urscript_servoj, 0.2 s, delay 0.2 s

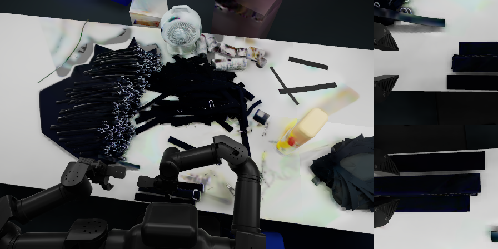R joints -93 -9 105 -108 -133 66 -44, 233 38 54, -1 0 -100, 100 -9 -1, 42. L joints -47 96 -57 -151 5 52 -72, 256 315 111, 0 -1 -100, -100 9 0, 42. Camera 79 -48 1267, 39 1 -92, 5 -100 1
servoj([-1.6198, -0.1522, 1.8325, -1.8851, -2.3235, 1.1469, -0.7650]) # right
rq_move(156) # right
servoj([-0.8217, 1.6829, -0.9976, -2.6354, 0.0844, 0.9030, -1.2618]) # left
rq_move(155) # left

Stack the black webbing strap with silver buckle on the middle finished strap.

servoj([-1.6439, -0.2504, 1.7747, -1.8282, -2.2784, 1.2510, -0.6949]) # right
rq_move(156) # left
